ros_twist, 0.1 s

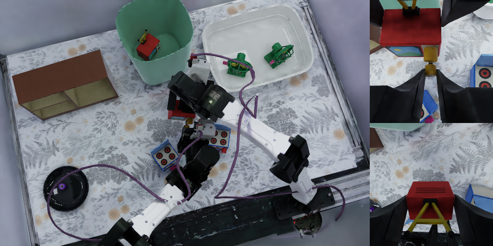R 390 -4 190, 48 9 -87, -30 -92 -26, 76. L 314 7 150, 90 -17 -39, -29 -91 -28, 17. Camera 57 88 1387, 22 -6 -97, -27 -96 0

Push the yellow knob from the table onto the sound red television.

right_twist: {linear: {x: 0.006, y: 0.001, z: 0.002}, angular: {x: -0.04, y: -0.01, z: 0.01}}
right_gripper: {position: 0.035}
left_twist: {linear: {x: 0.000, y: 0.000, z: 0.000}, angular: {x: 0.01, y: 0.00, z: -0.03}}
left_gripper: {position: 0.000}
